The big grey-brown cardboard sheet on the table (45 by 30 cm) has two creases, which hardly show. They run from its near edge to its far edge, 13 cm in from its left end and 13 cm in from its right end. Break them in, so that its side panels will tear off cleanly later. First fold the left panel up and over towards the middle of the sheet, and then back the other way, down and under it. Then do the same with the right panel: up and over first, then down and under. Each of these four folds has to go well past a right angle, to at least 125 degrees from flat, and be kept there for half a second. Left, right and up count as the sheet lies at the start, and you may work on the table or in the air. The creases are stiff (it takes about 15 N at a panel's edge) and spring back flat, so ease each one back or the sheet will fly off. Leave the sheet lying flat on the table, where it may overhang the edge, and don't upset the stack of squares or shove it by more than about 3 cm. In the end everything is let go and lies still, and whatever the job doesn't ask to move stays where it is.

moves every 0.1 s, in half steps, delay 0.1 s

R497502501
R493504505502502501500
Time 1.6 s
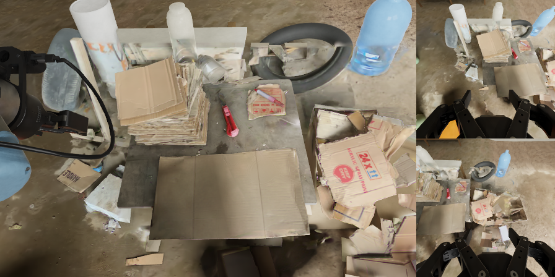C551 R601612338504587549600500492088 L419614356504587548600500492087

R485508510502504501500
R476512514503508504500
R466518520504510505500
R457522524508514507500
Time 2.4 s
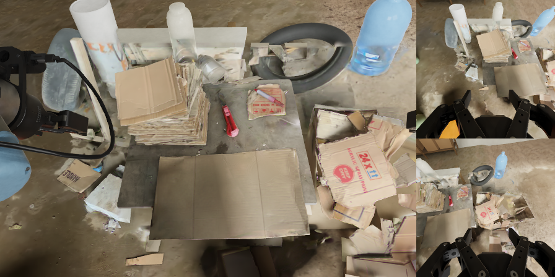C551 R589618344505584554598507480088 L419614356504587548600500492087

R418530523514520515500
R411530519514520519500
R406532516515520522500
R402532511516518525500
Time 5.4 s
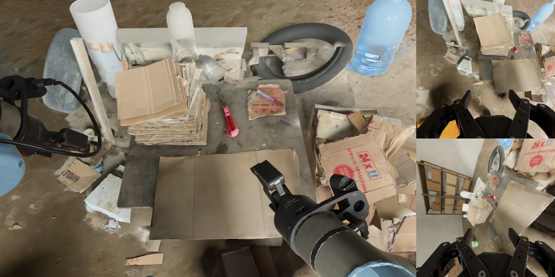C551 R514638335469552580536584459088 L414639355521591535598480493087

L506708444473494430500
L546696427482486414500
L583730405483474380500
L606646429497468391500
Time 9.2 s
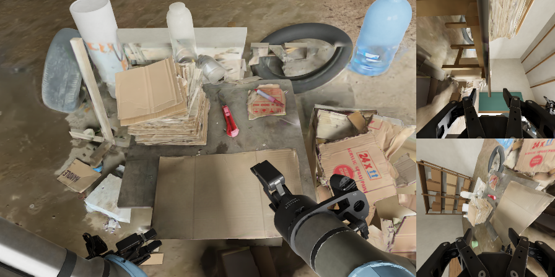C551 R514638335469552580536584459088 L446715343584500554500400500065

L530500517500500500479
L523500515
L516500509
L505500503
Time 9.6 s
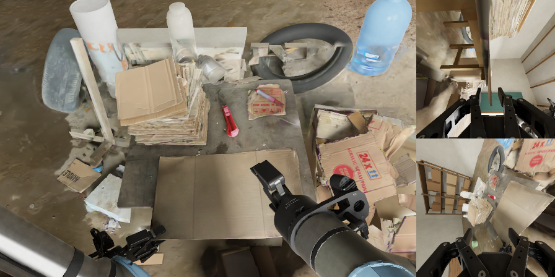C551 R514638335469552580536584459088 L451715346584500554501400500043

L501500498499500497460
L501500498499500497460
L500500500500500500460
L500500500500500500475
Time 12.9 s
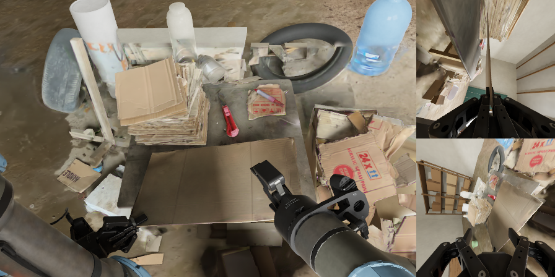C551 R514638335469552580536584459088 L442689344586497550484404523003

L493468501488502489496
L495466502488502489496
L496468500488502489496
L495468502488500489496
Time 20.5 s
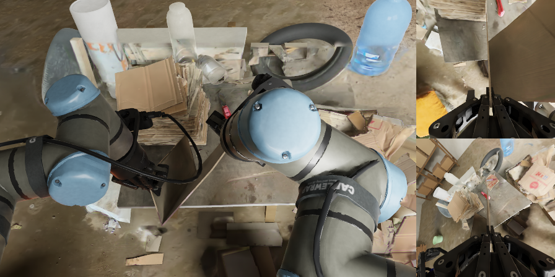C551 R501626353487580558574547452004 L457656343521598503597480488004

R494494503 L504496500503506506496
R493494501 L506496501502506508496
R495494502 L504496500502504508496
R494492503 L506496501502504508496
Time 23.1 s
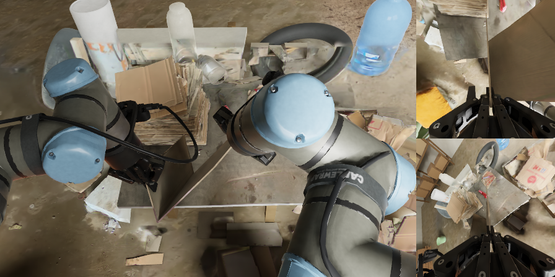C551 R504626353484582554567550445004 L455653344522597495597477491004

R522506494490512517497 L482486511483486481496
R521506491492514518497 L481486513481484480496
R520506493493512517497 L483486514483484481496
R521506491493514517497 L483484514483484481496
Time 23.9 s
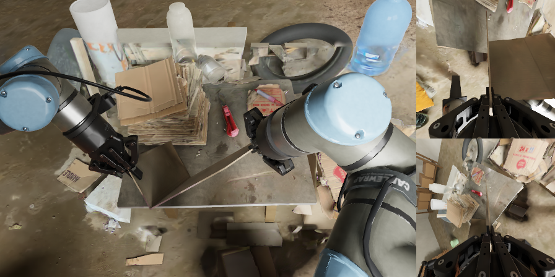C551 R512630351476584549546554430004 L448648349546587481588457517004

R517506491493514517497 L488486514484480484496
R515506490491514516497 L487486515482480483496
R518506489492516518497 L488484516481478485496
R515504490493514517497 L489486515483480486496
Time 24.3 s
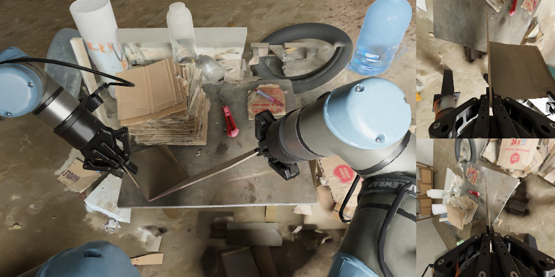C551 R515631349472584547534555423004 L446645351557579478581451533004

R512504491494516515497 L491488516483480486496
R511504488491518516497 L487486518481476485496
R516508484488524521497 L486482524475468479496
R516508484487524523497 L489482524476466482496
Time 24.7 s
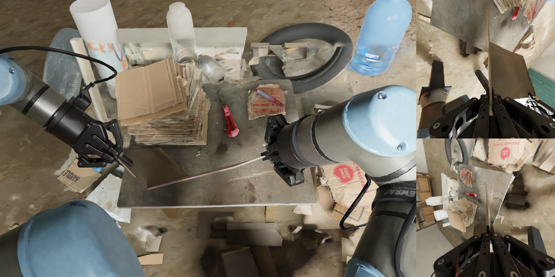C551 R518633347469583546519553417004 L443643354567571478570449550004

R512508486488526521497 L492484526476466482496
R509508484488526521497 L492484526475466484496
R506506485489528519497 L494484527477464485496
R504506484489526519497 L497484526477464485496
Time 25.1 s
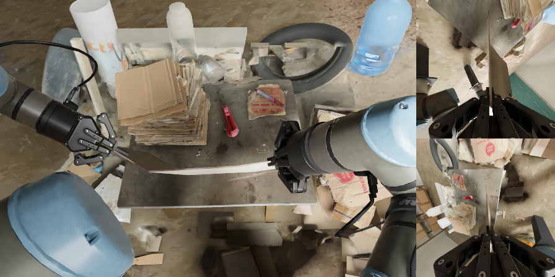C551 R520635344466582545499548412004 L442640358578560484552451570004

R502506485489528519497 L500486525477462487496
R500506484489528519497 L502488524477464487496
R497504485490528517497 L504488525478462490496
R494504485490528517497 L507488525478462490496
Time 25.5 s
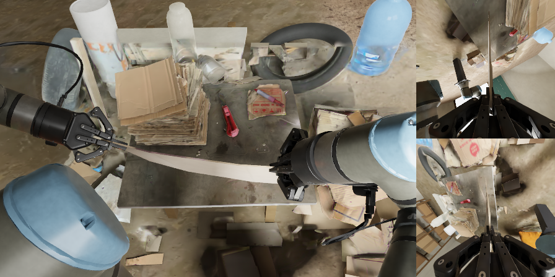C551 R521636342464582545478540411004 L442637363585552495530459586004

R492504486488528516497 L508488523480460491496
R490504485488530516497 L510490524480460491496
R487504486488528514497 L514490524481460494496
R485504487489528515497 L517492523481460494496
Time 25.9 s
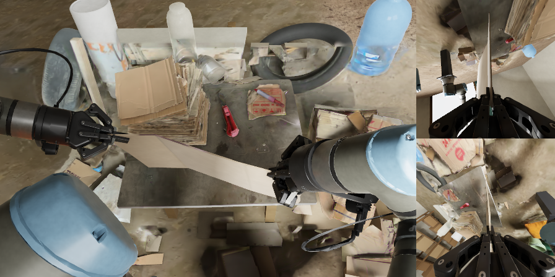C551 R519637339465581546459531414004 L443635367588547510506470595004

R482504487488530514497 L518492521481460496496
R477502487488530514497 L519492520481460496496
R475500488488530514497 L522494522482458499496
R472500489488530514497 L525494521483458497496
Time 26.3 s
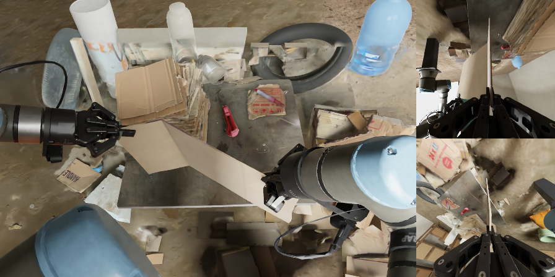C551 R516638337466582547441521422004 L447634371584547526481482596004

R471498491489530512497 L528496520484458500496
R469498490487530511497 L527496517484460500496
R479498493492518507497 L521498512490472501496
R478496494492518507497 L519498511491474500496
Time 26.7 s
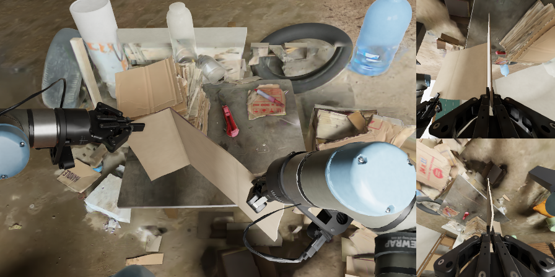C551 R511638335469583546427511433004 L451634374575551541457491590004

R475496495492520507497 L523498513492472502496
R475496495492520507497 L521498512492472502496
R475496495492518507497 L523500508492472502496
R473496494492518507497 L523502508492472502496
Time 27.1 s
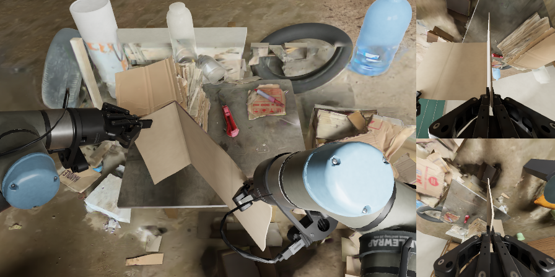C551 R507638334472584546419505441004 L455633376567554550443494582004

R472496496491520509497 L523502508492472502495
R474496497492518507497 L521502507493476505495
R476494498493516505497 L519502506494478503495
R473494494493516505497 L524504507493476505495
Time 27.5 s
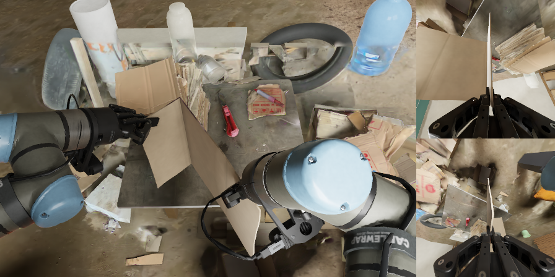C551 R503638334473585545413498451004 L459634378557558558430497572004

R479494497494514503497 L518504505495480502495
R481494496494512503497 L516504504494482503495
R480494498494510503497 L511504504496484503495
R481494496495510504497 L516504504495486504495
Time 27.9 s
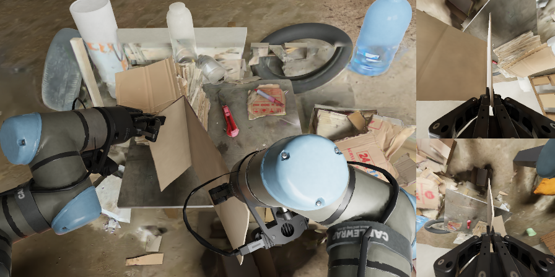C551 R500637334476587544409495459004 L462634379548561562422497563005

R481494496495510504497 L511504504496486503495
R483494497495508504497 L512502502496488503495
R485494498495508504497 L510500503498488503495
R489496499496504503497 L508502502499492502495
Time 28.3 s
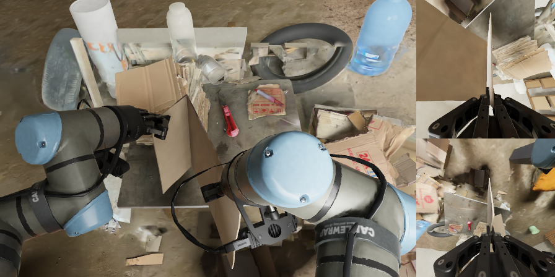C551 R497637333477587543407492465004 L464635379541564565417497556005

R491496500497504501497 L508502502497494501495
R489496499497504501497 L506502501497494501495
R489496499496506503497 L508502502498492503495
R489494499498504503497 L508502502499492502495
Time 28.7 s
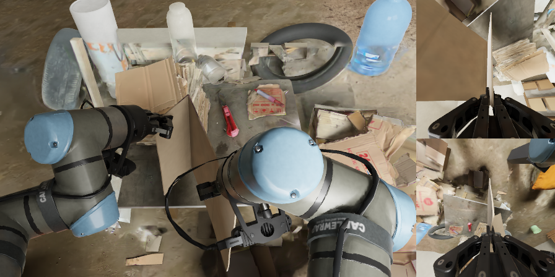C551 R496637333478588542406491468004 L465635379538565566415497552005

R491494500498504503497 L506502501499494502495
R490496497 L506502501497494501495
R490496497497504501497 L503502502
R491494500 L505502503499494502495
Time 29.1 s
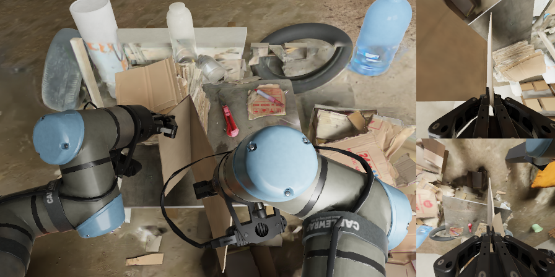C551 R494637333478588541405490471004 L467635379534566567413496549005

R491494500497504501497 L503500502
R492496498 L506500501499494502494
R492496498496504503497 L503502502
R492496498 L505502503500494500494
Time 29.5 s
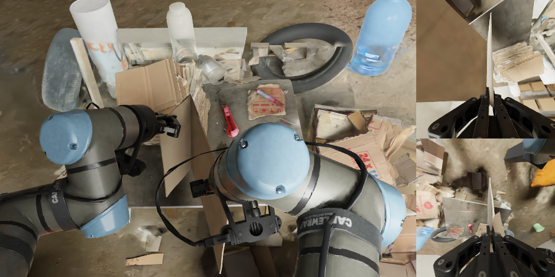C551 R493636333479589541404489473004 L467636379532567567411495546006

R491496500499504502497 L503500502
R492496498499502502497 L506500501499494502494
R492496498499504502497 L503502502
R494494499 L505500503
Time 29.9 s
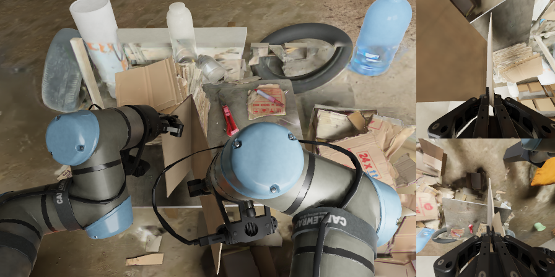C551 R492636333479589540404489476004 L468636380529567568410495543006

R496496500
R496496500
R497496498
R497496498
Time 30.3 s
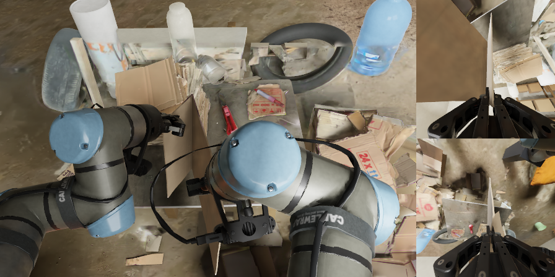C551 R492636333480589540403489477004 L469636380529568568410495543006

R497496498
R498496499
R498496499
R498496499
R498496499
R498496499
R498496499
R498496499
R498496499
R510498499501492503497 L490498501501512498494
R521502500503486502497 L480496503499528497494
R521502500503486502497 L480494503499528497494
R521500500503488502497 L482492504499530497494
R523502499503486502497 L480494503502532497494
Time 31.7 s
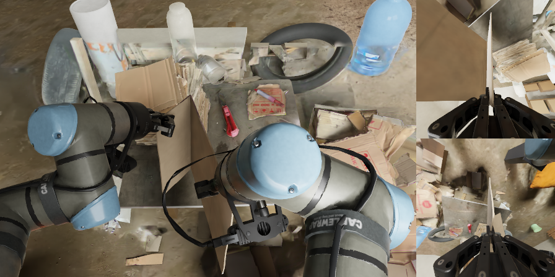C551 R495637333477588540405489470004 L466636380538568563416496555006

R523502499505486503497 L480492503502530497495
R522502501505486503497 L480494503502530497495
R525500500505484503497 L478494502499534497495
R522500501503486502497 L477494503501530498495
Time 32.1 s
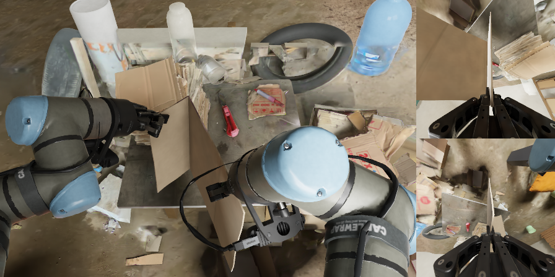C551 R499637333473587541408489462004 L462635380551566555428498570005

R522500501504484500497 L481494501499530497495
R522502501504482500497 L479496500499532497495
R522500501504482500497 L480494503499530497496
R522500501503482502497 L479494500502530497496
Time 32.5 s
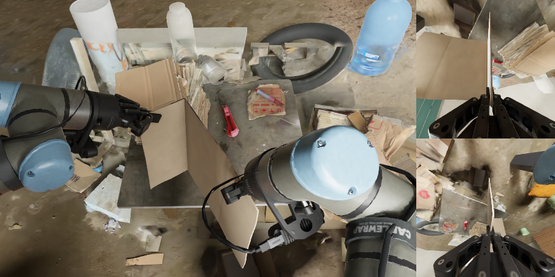C551 R504638334469586540413490452004 L459634380562566543444499583004

R524500502506480501497 L478494499502534497496
R523502504506482501497 L479494500502530497496
R520500505504482500497 L480496498501530498496
R524500507504478500497 L477498496501532498496
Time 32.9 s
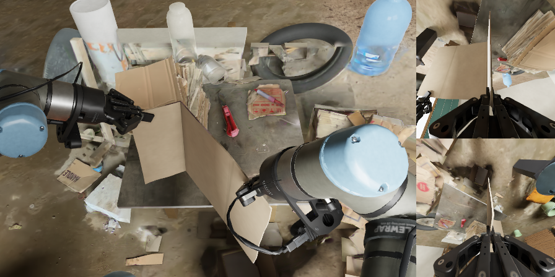C551 R508639334464585539419492442004 L455633380570564531460499592004

R522500506504480500497 L479496497501530498496
R521500507504478500497 L481498496501530498496
R521500507504476500497 L479498493501534498496
R520500509504480500497 L481496494501530498496
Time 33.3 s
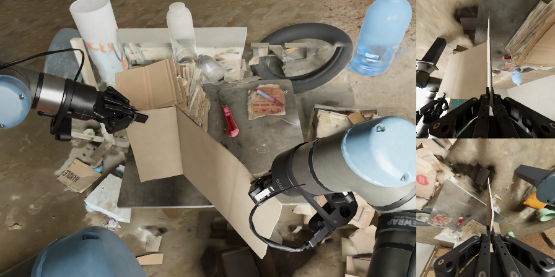C551 R512639335460584536427494432004 L452633379575564517478499598004

R519500511505478498497 L482498492501530498496
R520500513505474498497 L481498489501532498496
R518500513505476498497 L483500490501530498496
R515498513505476498497 L485500487501530498496
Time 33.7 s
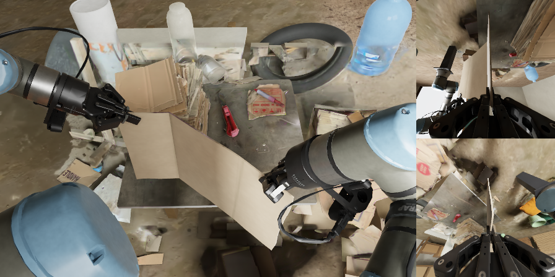C551 R516640337455584532438497422004 L448632377578563502499499600004

R516498516505472498497 L485500487503532499496
R517498519505474498497 L486498488503530499496
R514498519505474498497 L488502484503528499496
R513496521506472497497 L487502481503530499496
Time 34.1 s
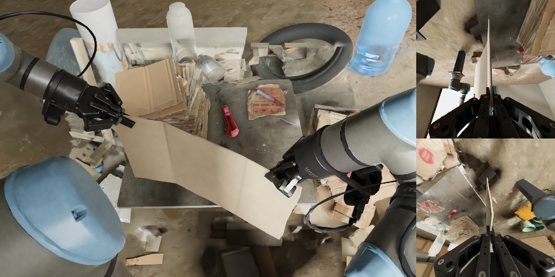C551 R519640340452583527451500413004 L446632374577562488517497598004

R513496521506470497497 L487502481501530498496
R504496505505468496497 L497500496503532499496
R496498491505464496497 L504502509503534499496
R489498482507456495497 L513502521504542500496
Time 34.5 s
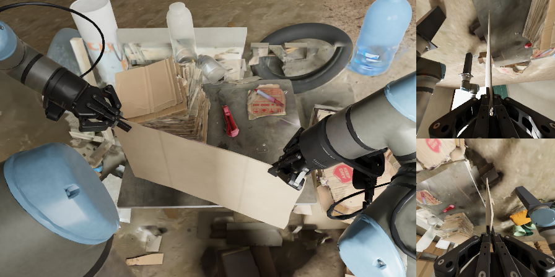C551 R520640342449584521468504405004 L445632372574562475535496593004

R484498480507454495497 L517502523503540499496
R490496485505470496497 L514500517503526499496
R486496488505470496497 L513500514503522499496
R485498487505466496497 L515500513503524499496
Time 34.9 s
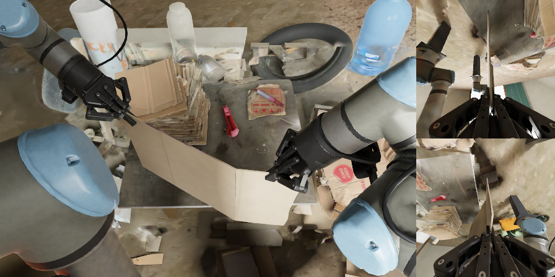C551 R518640339448585511492508401004 L447633375567563461555494584004

R477498485506454494497 L524500518504532500496
R476498486506454494497 L526502515504532500496
R474500490507454492497 L527500513506530501496
R473500492507454492497 L528500511504530500496
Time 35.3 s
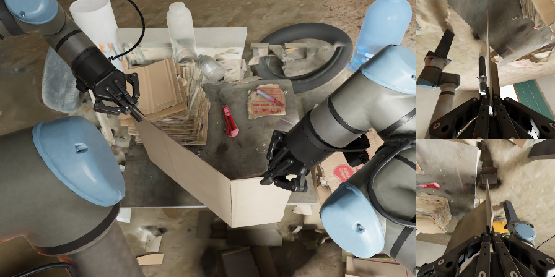C551 R515640337450587501518511402004 L451633378559564451569492572004

R470498492505454491497 L529498509504528500496
R472500493505456491497 L530500508504526500496
R471500495505454491497 L532498504504524500496
R472500496504456493497 L532498504503524502496
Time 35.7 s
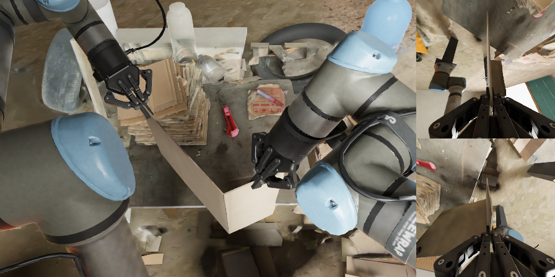C551 R510641335457590490545512412004 L456632379549566443580491559004

R480498498503470495497 L521498503502516501496
R482500499502474497497 L520500502502512501496
R481500501503474495497 L520500502503512499496
R479500500503470495497 L522500501504514500496
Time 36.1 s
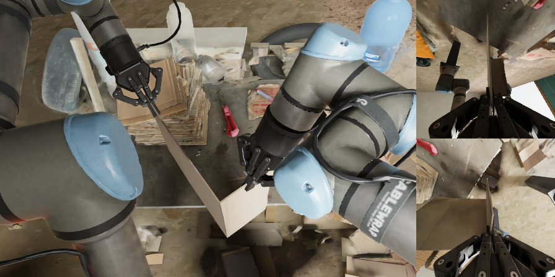C551 R507641335463591484562511423004 L460632380543567440586490550004

R479500500503472495497 L521498500504512500496
R482500499502474497497 L518498501502510501496
R481498501502476497497 L520498502502510501496
R486498501502480497497 L518498501502510501496
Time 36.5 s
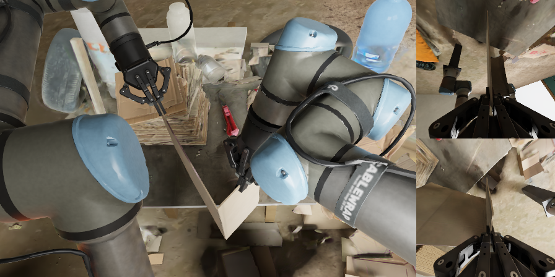C551 R503641335469593479575510435004 L463632380538569438590490543004

R486500501500482496497 L516500500503508499496
R486498501502482497497 L513498501503506499496
R486498501502482497497 L513500501500506500496
R488498500502484497497 L513498501
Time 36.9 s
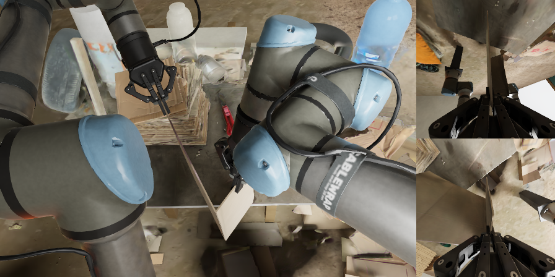C551 R501642335475594476582508444004 L465632380534570437592490539004

R490500501501486498497 L513500501500506500496
R490500501501488498497 L512498500
R492500502501490498497 L509500500
R492498502501492498497 L509498500502502501496
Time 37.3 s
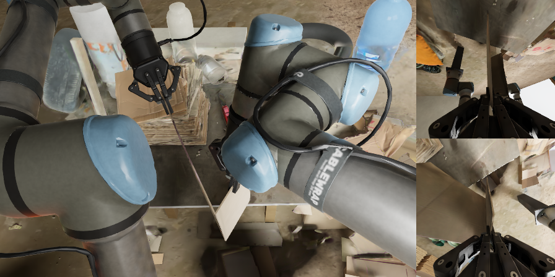C551 R500642335478594475587507451004 L467632380532570437593490536004

R493498501501492498497 L509500500
R493498501500492500497 L509498500502504501496
R491498500500490500497 L507498499
R493498501500492500497 L509498500
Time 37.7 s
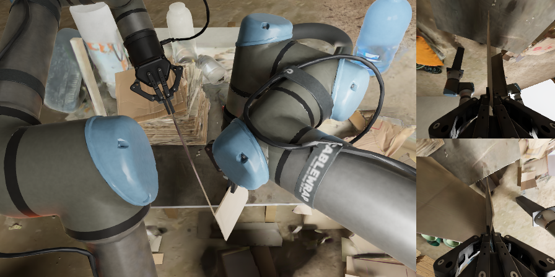C551 R499642335481595474589506455004 L468631380531571437593490535004

R493498501501492498497 L509500500501502498496
R493498501501492498496 L509500500
R492498502501490498496 L509500500501504498496
R490498501501490498496 L509498500
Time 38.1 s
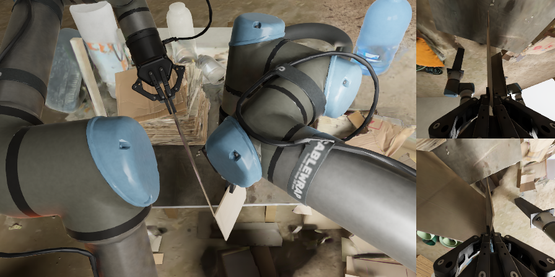C551 R498642335484595473592505460004 L469631380530571437594490533004

R492498502501492498496 L509498500500504500496
R491500500503492499496 L509500500
R496500500 L507500499
R496498500 L504500500
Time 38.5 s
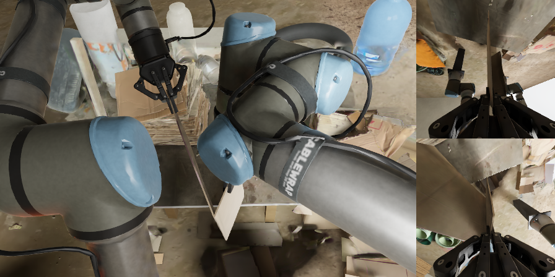C551 R497642335486595473593504465004 L470631380529572436595490531004

hold
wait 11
R510496503500512504496 L493500501499494497496
R520496505502524505496 L482500499500486496496
R525494505501528507496 L476500498500482496496
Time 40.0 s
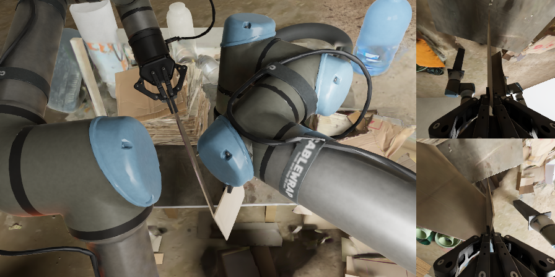C551 R498642335485595474592504462004 L469631380530571437594490533004

R525494505502528505496 L477498496500482496496
R526492508501530507496 L476500498498482495496
R524494507503530506496 L479500497499482493496
R524494507502530508496 L479500497499480493496
